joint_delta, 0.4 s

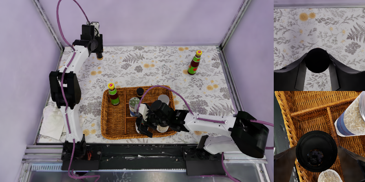R joints 60 73 31 0 -14 -11, 133 -6 83, 16 76 -63, 98 -21 -1, 85. L joints -5 120 108 -28 -3 -4, 567 256 182, 77 -1 -64, -3 -100 -1, 40. Camera -183 2 953, 51 2 -86, 0 -100 -2

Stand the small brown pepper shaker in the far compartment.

R496409635273497498501 L401347404451561541460
